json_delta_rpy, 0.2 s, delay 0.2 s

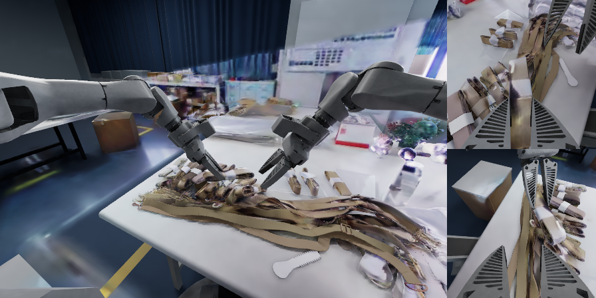R 253 -113 246, 9 54 -84, 99 -12 3, 70. L 329 36 212, 7 -57 -82, -99 -15 3, 40. Base. Camera -239 24 608, 89 0 -46, -1 -100 -1

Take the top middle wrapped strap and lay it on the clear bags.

{"left": {"position": {"x": -14.5, "y": -9.9, "z": 0.9}, "rotation": {"roll": -0.1, "pitch": -1.0, "yaw": -3.9}, "grip": 0.25}}
